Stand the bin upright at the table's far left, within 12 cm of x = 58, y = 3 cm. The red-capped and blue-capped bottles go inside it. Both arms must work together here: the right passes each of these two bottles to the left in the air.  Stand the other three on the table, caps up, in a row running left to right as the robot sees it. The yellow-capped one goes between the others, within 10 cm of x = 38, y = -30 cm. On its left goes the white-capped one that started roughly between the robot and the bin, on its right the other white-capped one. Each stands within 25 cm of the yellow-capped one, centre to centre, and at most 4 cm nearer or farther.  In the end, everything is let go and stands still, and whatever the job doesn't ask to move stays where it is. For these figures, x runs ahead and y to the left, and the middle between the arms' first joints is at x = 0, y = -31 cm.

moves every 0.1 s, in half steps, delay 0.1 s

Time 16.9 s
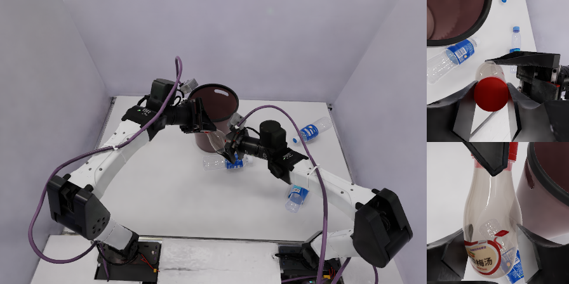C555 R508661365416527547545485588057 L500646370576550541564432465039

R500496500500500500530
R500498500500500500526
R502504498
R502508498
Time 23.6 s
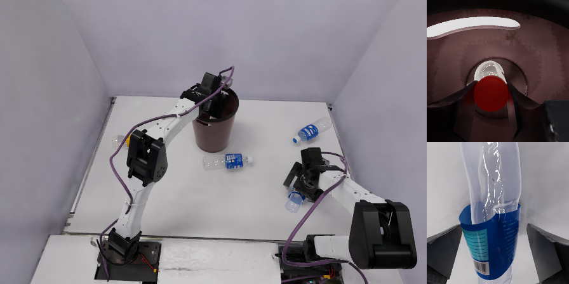C555 R589712340521593529583499444086 L507680419535570562587501450039

L502512502
L500514498
L500516496
L500516494
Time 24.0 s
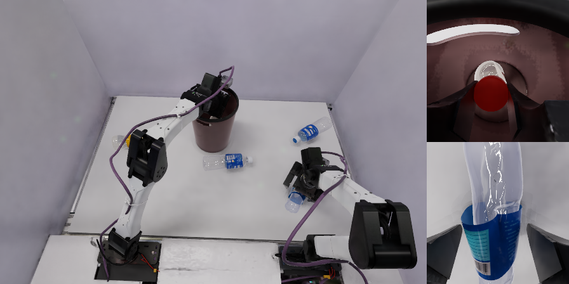C555 R589712340521593529583499444086 L508680420536568564587501450039

L498514496
L498508498
L500504498
hold
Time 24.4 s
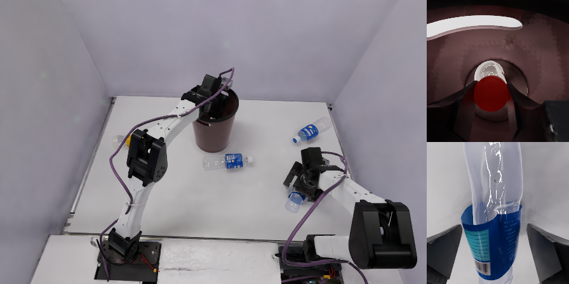C555 R589712340521593529583499444086 L507682419536569563587501450039

hold
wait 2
R500498500500500500460 L500500500500500500518
R500498500500500500460 L500500500500500500518
R500498500500500500460 L500498500500500500516
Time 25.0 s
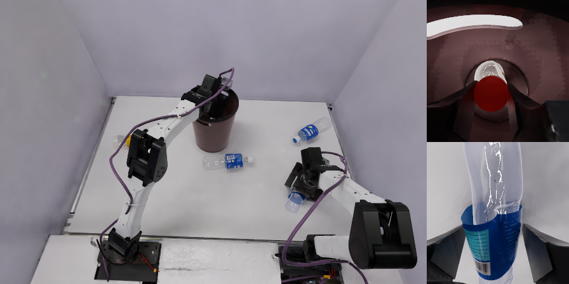C555 R589712340521593529583499444061 L507682419536569563587501450047

R500498500500500500474
R500498500500500500479
R500498500500500500482
R500498500500500500482
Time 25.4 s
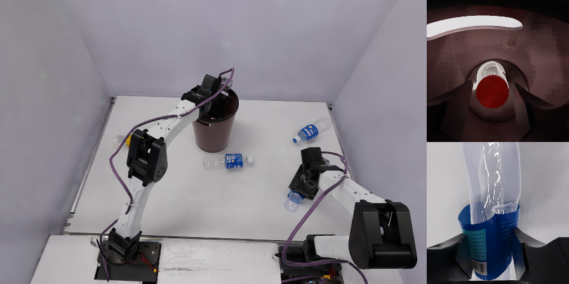C555 R589712340521593529583499444041 L507682419536569563587501450056

R500498500500500500482
R500482500 L500482498
R500466500 L498466496
R498436504504500498490 L498438494
R497412508506498498490 L496416494
R477404517518486495490 L494390474498500492500
R459410525528476492490 L489390453491502489500
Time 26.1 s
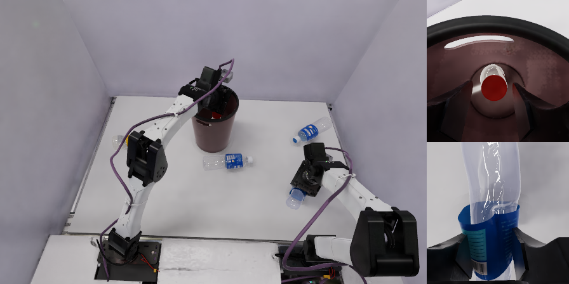C555 R589703341521593532583501445041 L508668420538565566587501450056

R432418534541462487490 L487398421485502481500
R419418549553454483490 L486376399484504473500
R410416566565450480490 L485342383490504465500
R405416580575448479490 L486324377493504458500
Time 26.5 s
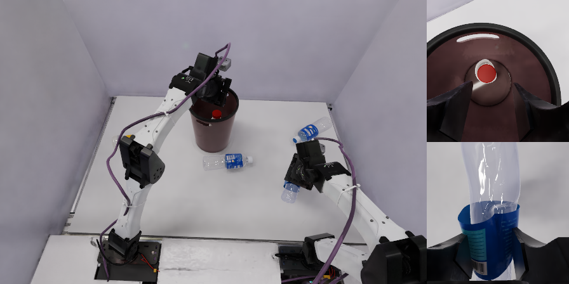C555 R577691346515584553593506464041 L507651412544563564586491450056

R401422580577450479490 L490344372491506458500
R397424583579450479490 L496372372485506459500
R389414583583452481490 L505414381480508467500
R383404581589452482490 L509444393476508473500
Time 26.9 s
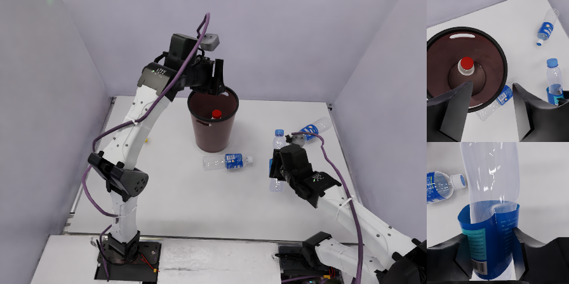C555 R561682354501562579600504496040 L504621394558548566581474448056

R379398578589452484490 L515476415477508483500
R376398572589454486490 L518496433477508489500
R380396562587456489490 L515510457482508495500
R381392552586458491490 L510516475486506499500
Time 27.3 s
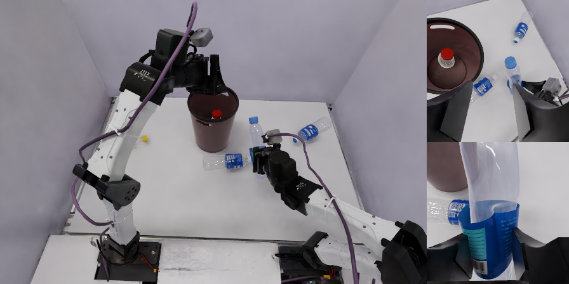C555 R543674364481532593597492523040 L505613383564545562577462449056

R392394539580462493490 L507514484490504501500
R404398528574464495490 L507512488492504501500
R427412515560470500490 L505512490494504500500
R442422506550476503490 L505512490494504500500
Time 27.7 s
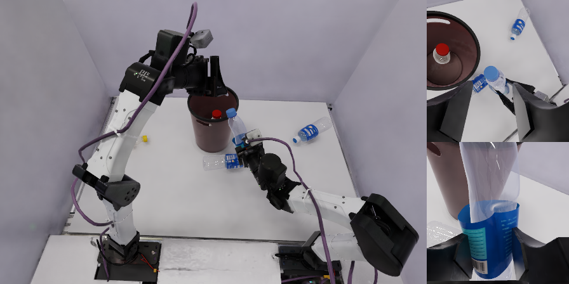C555 R528667371466507594590475535040 L505613381565547560576460449056

R462434498536482506490 L505510492496504502500
R472448496526488506490 L506506494
R482462495518492507490 L504504496
R484472495514492505490
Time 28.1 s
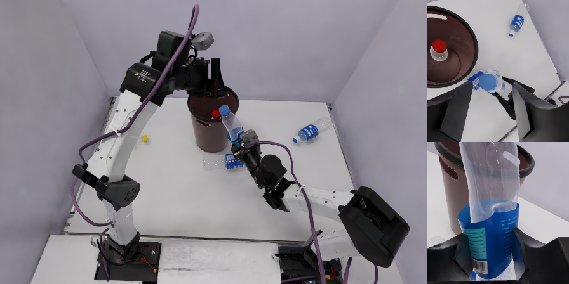C555 R524661372460495591588470537040 L506615380565548558576459449056

R484478495510492505490
R486482495510494505490
R488484495508494503490
R492488497506496504490
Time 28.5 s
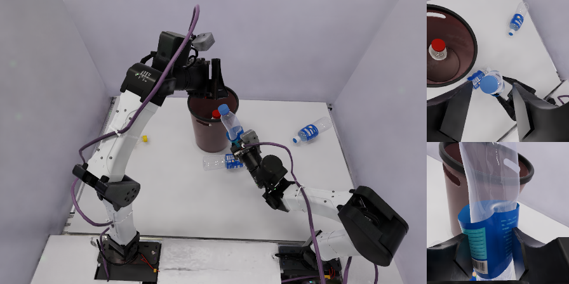C555 R523659372458491590588470537040 L506615380566549558576459449056

R498492498
hold
hold
R502506500
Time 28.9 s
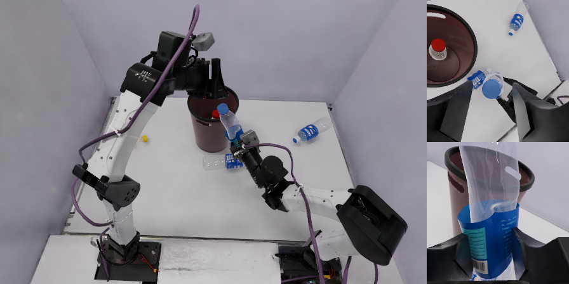C555 R522657371457487589587470538040 L506615380566549558576459449056

R502508500
R502508500
R502508500 L500504504
R502508500 L500504502
R502508500 L500504502
R502508500 L500504502
R502506500 L500504502
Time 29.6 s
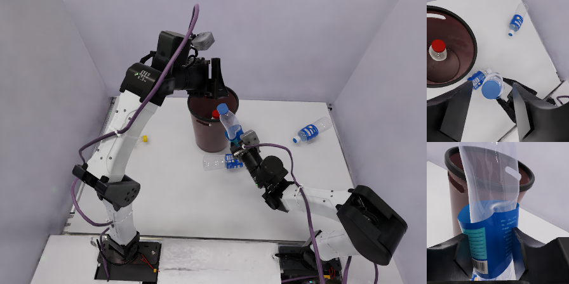C555 R522657371457487589587470538040 L506614379566548558575459449056

R502506500 L500504504
hold
L500504502
hold
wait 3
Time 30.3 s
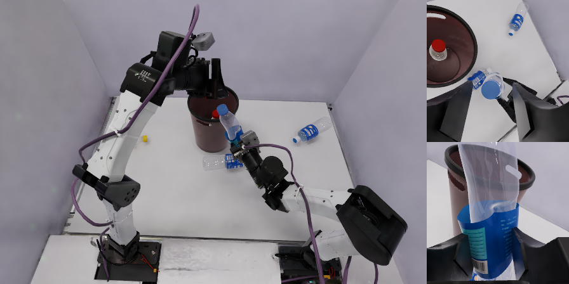C555 R522658371457488589587470538040 L506615380566549558576459449056

hold
L500496502
L500496502
L500496502
L500500502500500498517
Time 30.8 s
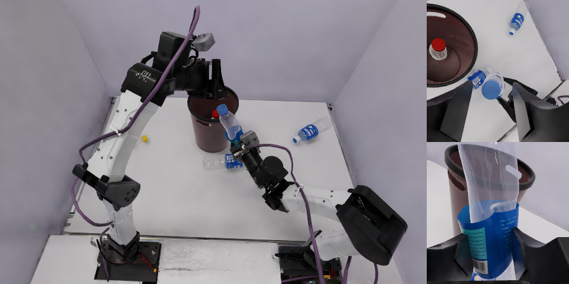C555 R522658371457488589587470538040 L506615380565549558576459449056

L500504502500500496517
L504520500498500494512
L506526494496500492500
L511518485499500490500
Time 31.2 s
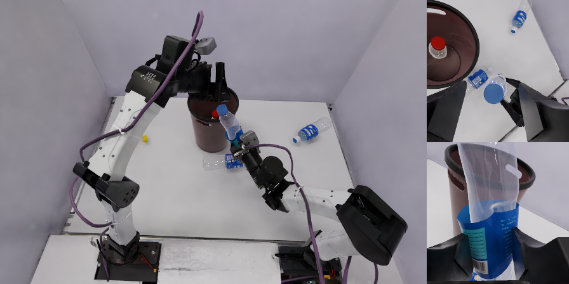C555 R522658371457488589587470538040 L507621381565552556576459450072

L515504485505500486500
L519498485507500486500
L521496485507502488500
L523492487507502490500
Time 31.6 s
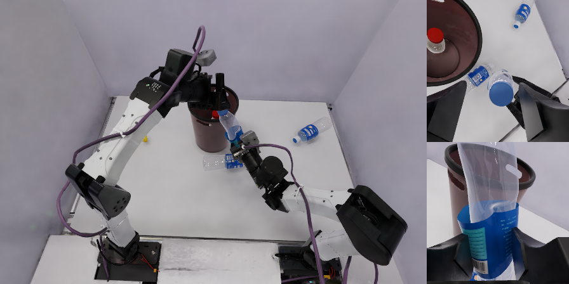C555 R522658371457488589587470538040 L507628380565552556576457451072

L519492489505500492500
L513492489503498492500
L509490489503498492500
L503484490504498494500
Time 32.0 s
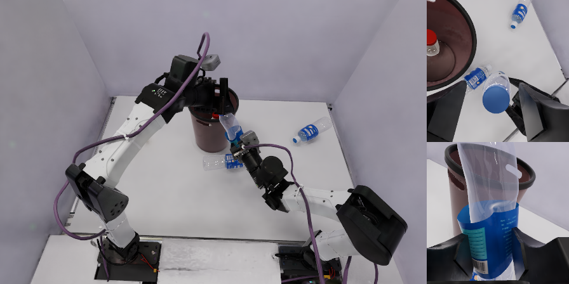C555 R522658371457488589587470538040 L510631379566550555575457450072

L501480490504498494500
L501476490504498494500
L501478488502498494500
L499480488
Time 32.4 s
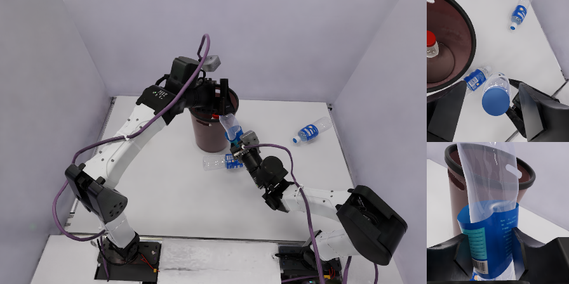C555 R522658371457488589587470538040 L511631379567549556574457449072

L499482488
L499484488
L499490492
hold
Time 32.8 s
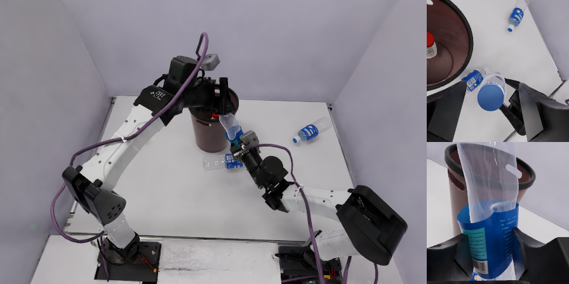C555 R522658371457488589587470538040 L511628378568547557574455449072

L500504502
L500508504
L500508502
L500508502
L500506504
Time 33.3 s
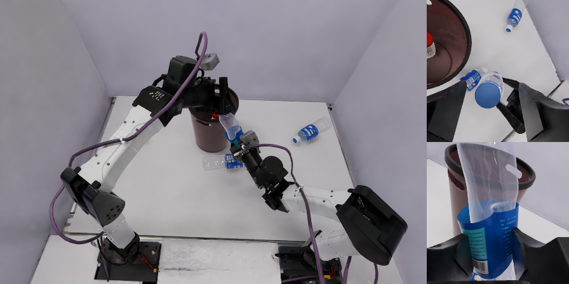C555 R522658371457488589587470538040 L511628377568547556574455450072

L500502504
hold
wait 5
L500500502500500500460
L500500502500500500460
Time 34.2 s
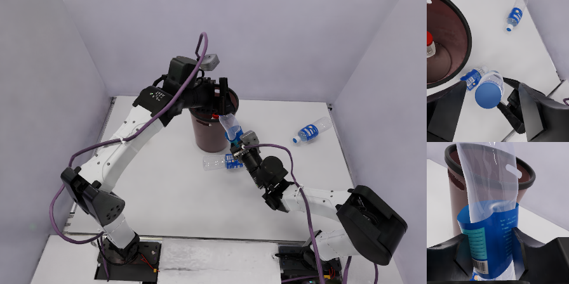C555 R522658371457488589587470538040 L511628377568547556574455450067

L502500502500500500460
L504500500500500500476
L502498498500502500479
L502498498500502500480
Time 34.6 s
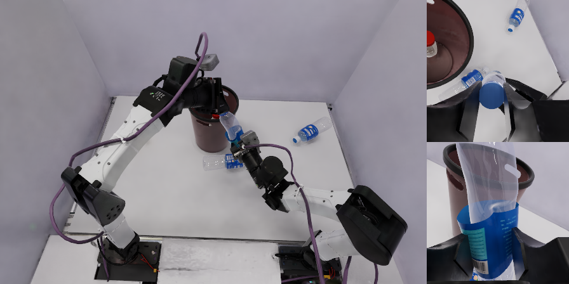C555 R522658371457488590588470538040 L510629378567548557574455450031

L502498498500502500480
hold
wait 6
R498498500500498500540
R498500500500498500540
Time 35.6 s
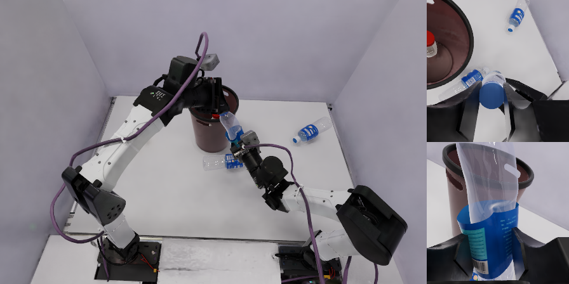C555 R523658371458488590588470538043 L510629378567548557574455450031

R498500500500500500540
R500500500500502500510
R502500502500502500505
R504498502
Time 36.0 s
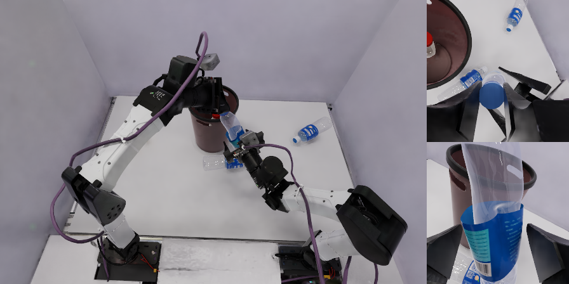C555 R522658371456488589587470539085 L511628378568547556574455449031

R504500502
hold
R509498487
R514494475
R522490442 L492488499504496502490
R531478418 L484474495510494501490
R545474419500506504500 L465436484520488503490
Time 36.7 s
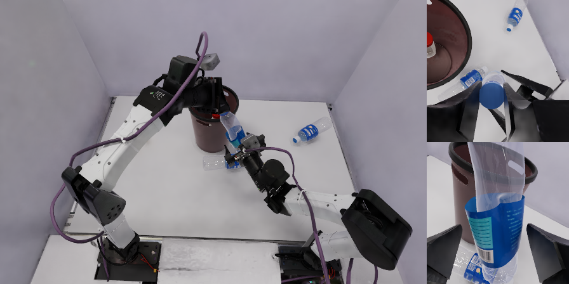C555 R523658366455490589586469540086 L511628378568547556574455449031

R558482434496514504500 L448398471530484502490
R581510475484530507500 L433350456540482497490
R596536502474542508500 L423318449548482493490
R617556541465558514500 L420330463548482495490
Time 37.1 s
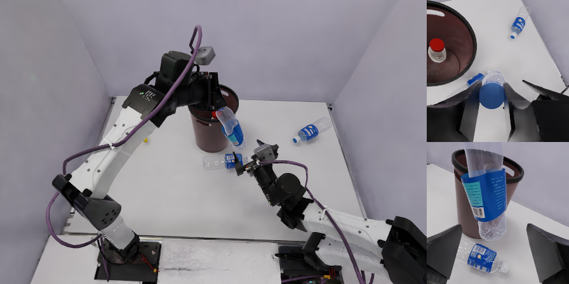C555 R530653357461487591590473535086 L506616375564541565576462448031

R636568566459570519500 L423362483544482501490
R650572587457580525500 L430418526537480514490
R646564595460582529500 L432458564534476524490
R639554602466582532500 L436494596530476532490
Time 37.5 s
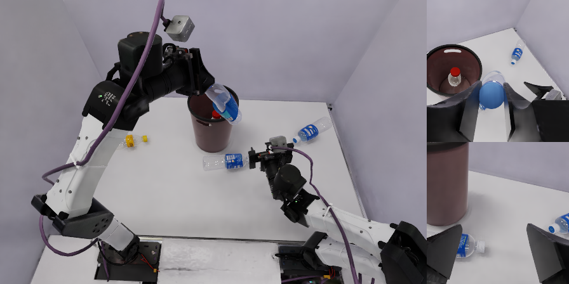C555 R550663366494504600598483507086 L497592371562520576578473444031

R639552602470580534500 L443520616528476536490
R639554602472580532500 L458524601524482531490
R637556600474578532500 L469510580521486523490
R636556596476576532500 L481502549517490513490
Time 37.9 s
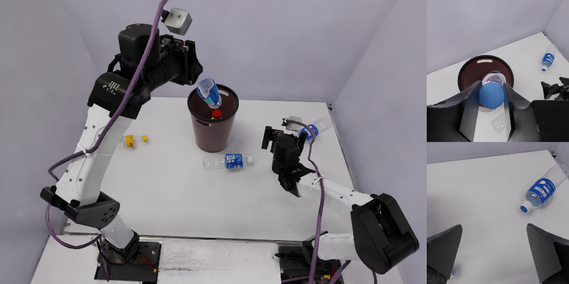C555 R572673383532523592595493469086 L489594384551521583586492449031

R636560592478576529500 L486498533510492507490
R635562582480574527500 L490498525508494503490
R629562574479570523500 L491500521504494502490
R614556555483562519500 L491500521504494500490
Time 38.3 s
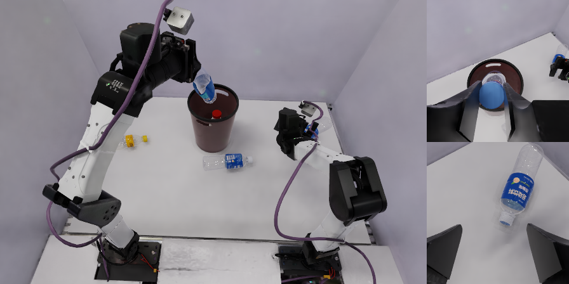C555 R592683400558539572578499437086 L488594387550519584586499449031

R599546540485554517500 L491502521504494500490
R573532519489542511500 L491500517502494498490
R557520508490532507500 L495502512
R538508496494522502500 L498504506
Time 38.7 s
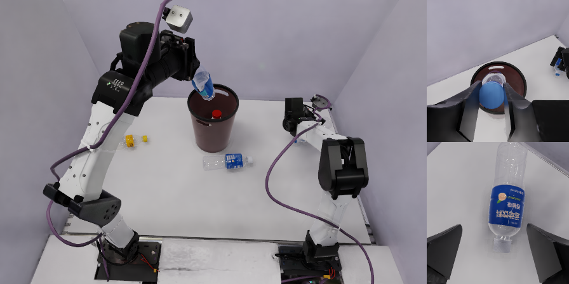C555 R605691409569549554561500421086 L487593389548518586587499451031

R525500490496516500500 L500506504
R519492489500512498500 L502504500
R518488493500510496500
R518486497502510496500
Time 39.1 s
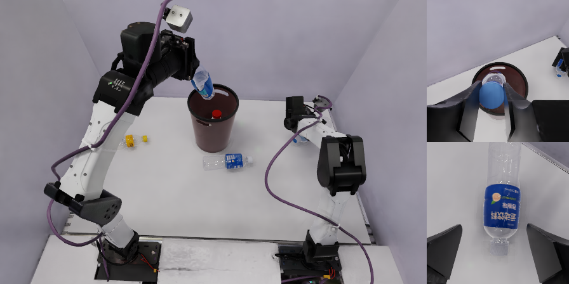C555 R606693409570552549558499419086 L487594390547518586588499452031

R518486497502510496500
R516488499502508496500
R514494499502506496500
R508500498
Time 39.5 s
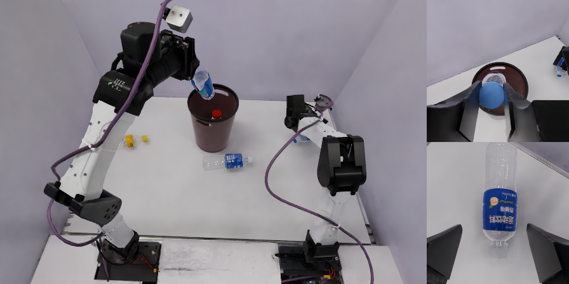C555 R608691409572551548555500417086 L487594390547518586588499452031

hold
hold
hold
hold
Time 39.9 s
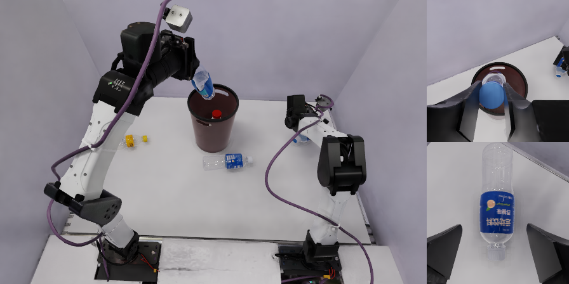C555 R609691408573550546554499416086 L487594390547518586588499452031

R502516502 L506516506496500504490
R508532503 L511530511492500506490
R521558509 L526564526483498515490
R531580512498500502500 L536594538475496522490
R533584512 L547624545468496528490
R527576516 L553636543464496530490
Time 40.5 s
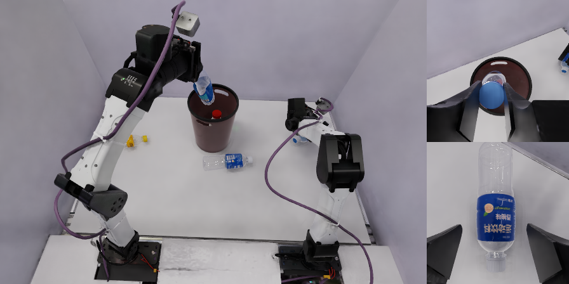C555 R613698410575549545552499415086 L490604396544528585589500454031

R515554515500494502500 L542632537466496530490
R507540518502492502500 L534620532470496530490
R501530514502492502500 L524614527474496528490
R501528510500492502500 L519608523478496527490
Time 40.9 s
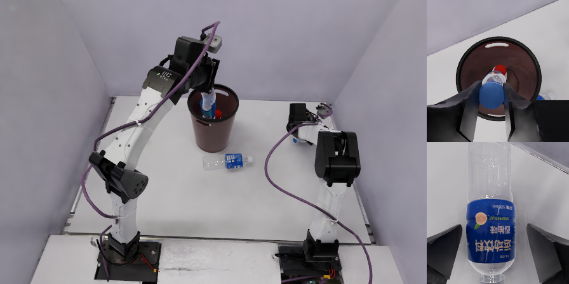C555 R617706411575549543551498414086 L498627404537549579589504455031

R498522506500492502500 L513604523484498527490
R496518502500492504500 L510598527488500525490
R494514500498492504500 L506584530493502520490
R494516498498492504500 L502580532497504518490
